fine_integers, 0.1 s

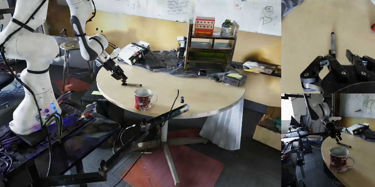R 538 -52 48, 31 -63 -71, -88 -47 3, 48. Camera -433 -858 656, 71 50 -49, 57 -82 0
53771,-5232,4798,22180,-13091,8796,4777

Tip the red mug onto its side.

51927,-9219,8511,23888,-14199,6507,4863
